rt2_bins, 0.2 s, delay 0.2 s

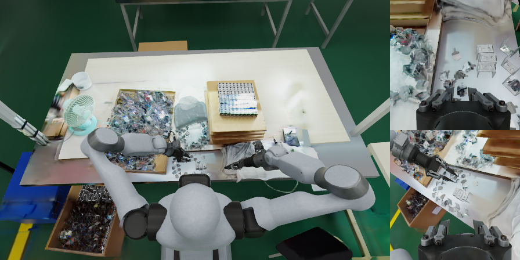R 312 -188 177, 16 63 -76, 50 -71 -49, 46. L 429 29 22, 5 -56 -83, -100 -9 -1, 27. Camera -135 -1 1319, 52 -1 -86, -3 -100 -1

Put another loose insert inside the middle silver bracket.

0 128 128 128 128 128 128 124 128 128 128 128 128 129 255
